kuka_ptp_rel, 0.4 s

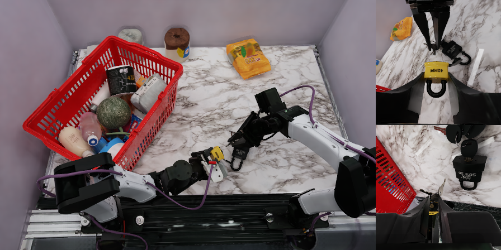R joints 21 79 51 -37 -21 63, 241 -111 101, 22 47 -85, -55 -66 -51, 17. L joints -72 86 20 56 -17 27, 182 -37 106, 57 -81 -17, -76 -43 -48, 44. Camera -162 56 938, 49 -1 -87, -2 -100 0

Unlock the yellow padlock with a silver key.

R: PTP_REL {A1 1.25, A2 0.05, A3 -0.88, A4 1.09, A5 -1.27, A6 0.78}
R: GRIP(0.0)
L: GRIP(0.0)
